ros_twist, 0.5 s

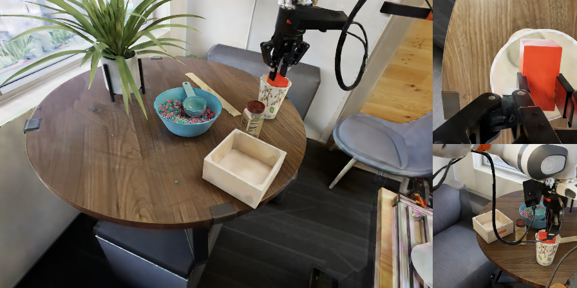R 569 -104 128, -3 1 -100, 64 77 -1, 27. Camera 423 523 399, 33 -67 -66, -85 -51 10

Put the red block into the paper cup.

twist: {linear: {x: 0.000, y: 0.000, z: -0.031}, angular: {x: 0.00, y: -0.02, z: -0.01}}
gripper: {position: 0.000}
